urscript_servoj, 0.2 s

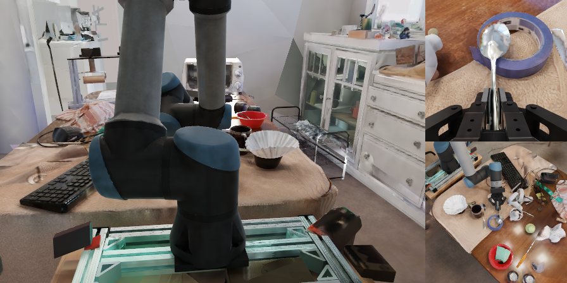R joints -189 -57 125 -193 -111 27, 593 -46 41, 48 -43 -77, -67 -74 0, 9. Camera -559 56 440, 93 -11 -34, -12 -99 0
servoj([-3.2973, -0.9883, 2.1816, -3.3767, -1.9319, 0.4626])
rq_move(229)

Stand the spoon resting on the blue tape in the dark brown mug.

servoj([-3.3103, -1.1547, 2.1937, -3.1880, -1.9015, 0.4511])
rq_move(255)
